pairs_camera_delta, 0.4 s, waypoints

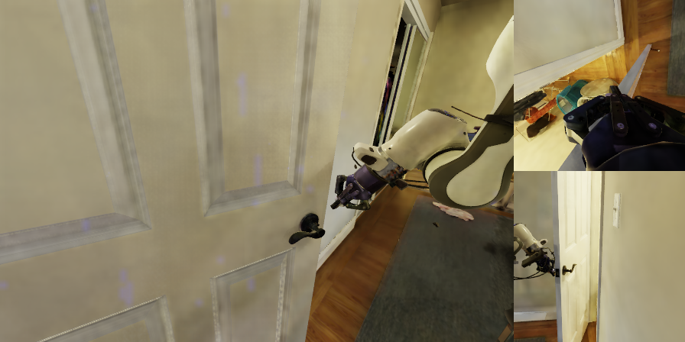R 250 109 613, -46 66 60, 39 75 -53, 1. Camera 450, 1 -94 -34

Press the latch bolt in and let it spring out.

position x=-13 y=+14 z=-1 rotation rx=-2.1 ry=+0.2 rz=+1.4 grip=-1
